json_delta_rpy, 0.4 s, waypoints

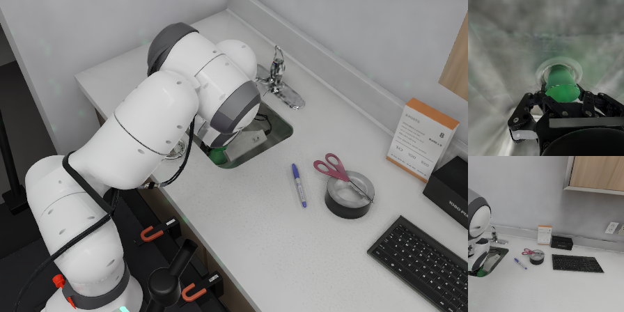R 507 305 -133, 0 37 -93, -100 -1 0, 74. Camera -50 -527 968, 40 53 -75, 79 -61 -1

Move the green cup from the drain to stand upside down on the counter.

{"arm": {"position": {"x": -0.3, "y": -0.5, "z": -0.2}, "grip": 0.46}}
